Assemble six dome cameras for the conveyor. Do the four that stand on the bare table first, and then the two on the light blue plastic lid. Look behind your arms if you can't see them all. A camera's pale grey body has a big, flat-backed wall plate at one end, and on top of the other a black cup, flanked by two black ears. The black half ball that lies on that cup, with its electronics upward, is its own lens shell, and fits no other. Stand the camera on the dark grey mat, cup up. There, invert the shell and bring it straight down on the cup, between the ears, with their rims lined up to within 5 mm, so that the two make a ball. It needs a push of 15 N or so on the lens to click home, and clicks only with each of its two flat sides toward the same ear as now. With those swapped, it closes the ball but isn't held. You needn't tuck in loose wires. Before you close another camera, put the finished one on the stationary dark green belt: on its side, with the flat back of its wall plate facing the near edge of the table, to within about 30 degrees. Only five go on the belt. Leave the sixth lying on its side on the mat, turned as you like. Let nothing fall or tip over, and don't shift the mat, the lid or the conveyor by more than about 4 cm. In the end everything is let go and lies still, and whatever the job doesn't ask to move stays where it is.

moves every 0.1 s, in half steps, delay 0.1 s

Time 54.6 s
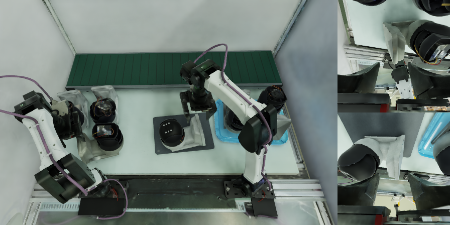C559 R530694357496600500599504515076 L406694332507598517596489526075

hold
hold
hold
hold
hold
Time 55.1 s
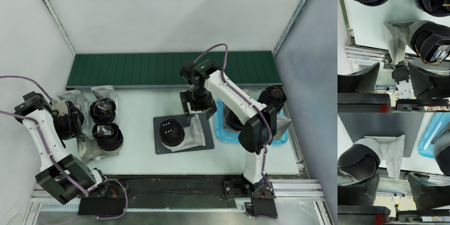C559 R530694357496600500599504515076 L406694332506598518596490527075

hold
hold
hold
hold
R493516494495498496489 L513512504501500498493
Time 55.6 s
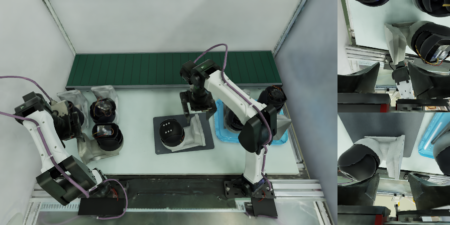C559 R530694357496600500599504515076 L406694332505598519596490527075

R490534484488496490489 L526524510501502498493
R495558482482496484492 L531542516501502498484
R504578480475498478500 L529550521502500501488
R514588481472500475500 L514560523502496501491
R521592479469502472500 L501568525503494503500
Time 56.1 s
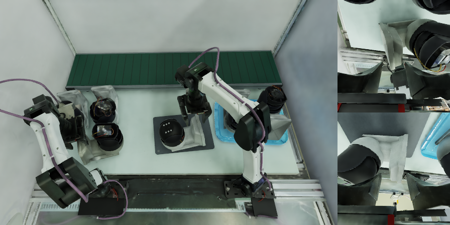C559 R528699355500600494598501518065 L410701332507598516596489524059

R520568481477502479500 L495548524505494504500
R517544484484502483500 L496526522505496504500
R517520486491502489500 L496504522506496502500
R514510488494502492500 L499500516
R514510488494502492500 L503500511
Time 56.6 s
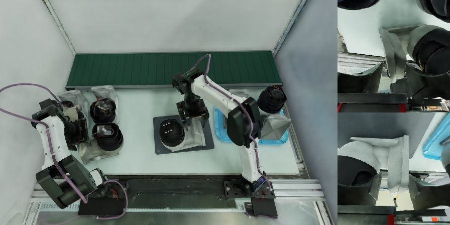C559 R528708355507599485598496518065 L409708334505598518596490525058

R514510488494502492500 L504500507
R514510488494502492500 L505500506
R514508489496502493500 L505498506
R511504493498500493460 L503498503500500500460
R507502496499500496460 L501498502500500500460
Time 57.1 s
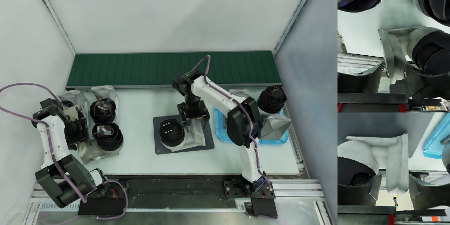C559 R529710353509598483598494517060 L410708335505598518596490527053

R504500499499500498460 L499496502502500501460
R497500497498500501460 L501496502502500499460
R497500497498500501460 L501496502502500499460
R497500497498500501460 L501496502502500499460
R509476484501500502490 L501496502
